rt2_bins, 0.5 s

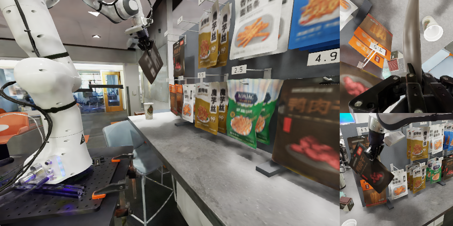R 317 515 522, 26 29 -92, -79 61 -3, 7. Camera 316 -531 291, 13 97 -19, 99 -14 -3

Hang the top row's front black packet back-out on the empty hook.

0 123 127 144 111 142 61 235
